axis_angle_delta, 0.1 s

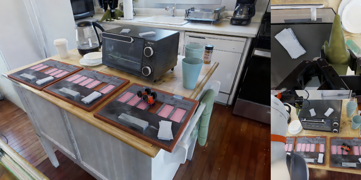R 747 72 284, 4 -2 -100, 14 99 -1, 42. Camera 1 -567 410, 71 47 -52, 54 -84 -3

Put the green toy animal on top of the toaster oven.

position: 2.0 -1.4 -2.7; rotation: 0.28 0.96 0.03 2.6; gripper: 0.2
